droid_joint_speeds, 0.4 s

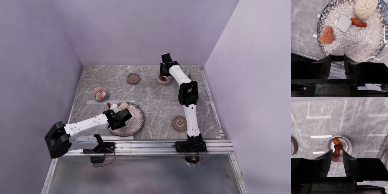R joints 16 141 128 -43 10 14, 572 -167 79, 59 -2 -81, -4 -100 0, 37. L joints -55 66 39 -56 -27 -74, 140 184 66, 44 16 -88, 35 -94 0, 39. Camera -177 20 954, 52 -2 -86, -1 -100 2

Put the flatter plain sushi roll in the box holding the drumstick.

[0.15, -0.28, -0.40, 0.11, -0.12, -0.16, 0.28, 0.25, -0.07, 0.35, -0.25, 0.06, 0.37, 0.63]
